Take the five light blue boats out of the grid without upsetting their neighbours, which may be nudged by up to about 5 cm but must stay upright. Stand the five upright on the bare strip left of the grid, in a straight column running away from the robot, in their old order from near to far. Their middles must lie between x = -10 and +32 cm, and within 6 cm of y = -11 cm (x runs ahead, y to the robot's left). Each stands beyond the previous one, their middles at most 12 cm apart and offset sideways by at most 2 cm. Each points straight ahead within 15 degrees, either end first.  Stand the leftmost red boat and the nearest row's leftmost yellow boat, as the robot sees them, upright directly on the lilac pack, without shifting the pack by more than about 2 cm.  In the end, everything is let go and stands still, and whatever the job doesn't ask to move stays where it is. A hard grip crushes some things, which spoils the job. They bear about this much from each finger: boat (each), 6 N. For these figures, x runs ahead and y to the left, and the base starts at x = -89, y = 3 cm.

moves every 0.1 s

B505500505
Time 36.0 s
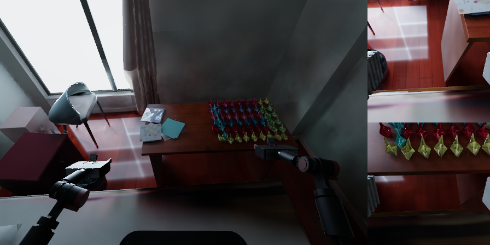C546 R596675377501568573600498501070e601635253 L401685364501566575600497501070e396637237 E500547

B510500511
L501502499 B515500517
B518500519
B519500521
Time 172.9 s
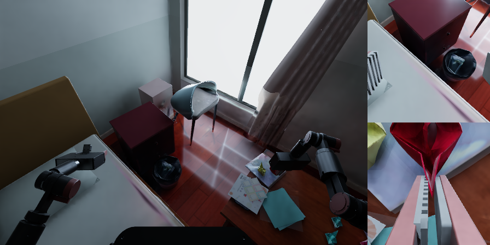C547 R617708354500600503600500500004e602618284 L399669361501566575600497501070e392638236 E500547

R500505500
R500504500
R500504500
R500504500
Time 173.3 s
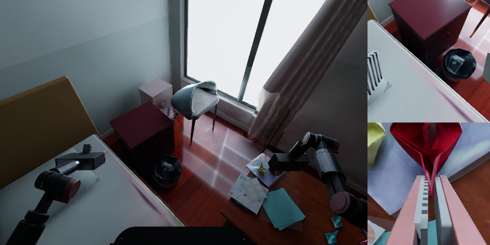C547 R617709354500600503600500500004e602618285 L399669361501566575600497501070e392638236 E500547

R500504500
R501504500
R501504500
R500505500
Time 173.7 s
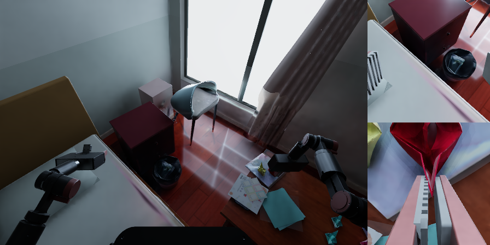C547 R617711354500600503600500500004e602617285 L399669361501566575600497501070e392638236 E500547

R500504500
R500502500
hold
hold
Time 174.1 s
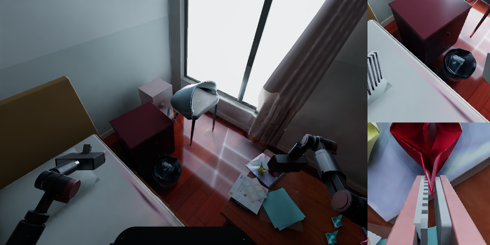C547 R617712354500600503600500500004e603617285 L399669361501566575600497501070e392638236 E500547

hold
R500494500500500499531
R500488500501500499531
R500487500500500500521
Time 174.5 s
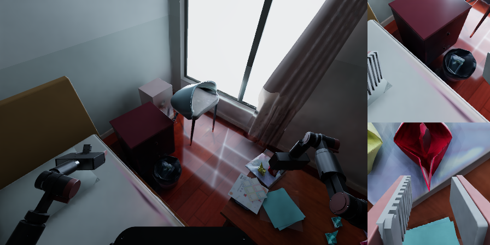C547 R618708355501600504600499499030e602618284 L399669361501566575600497501070e392638236 E500547

R500488499500500500509
R500491500
R499497500
hold
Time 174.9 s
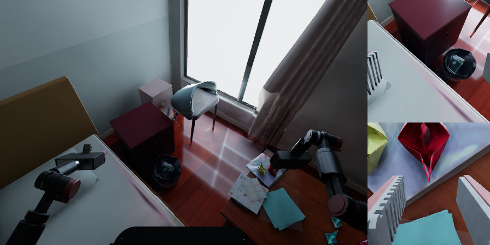C547 R618705355501600505600499499034e601619284 L399669361501566575600497501070e392638236 E500547

hold
hold
R501496499e501500500
R503483497e499503497
R504468493e497506494
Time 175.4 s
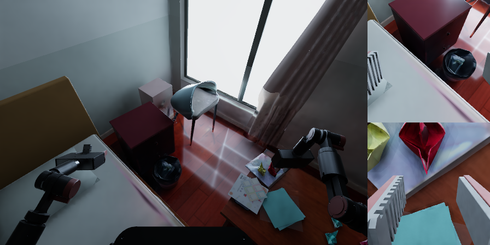C547 R618700354501600504600499499034e600620282 L399669361501566575600497501070e392638236 E500547

R502459488e496508491
R498459484e495508490
R496465484e496507492
R496477488e498504495
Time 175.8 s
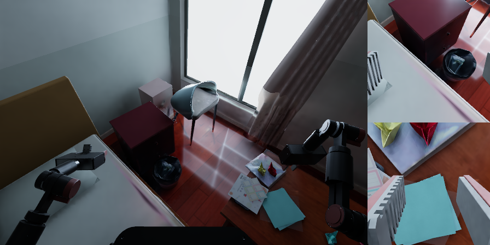C547 R618684348501600505600499498034e599623279 L399669361501566575600497501070e392638236 E500547

R498491495e499501498
hold
hold
hold
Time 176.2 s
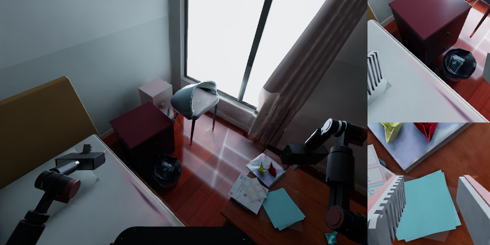C547 R618683347501600505600499499034e598623278 L399669361501566575600497501070e392638236 E500547

hold
hold
hold
hold
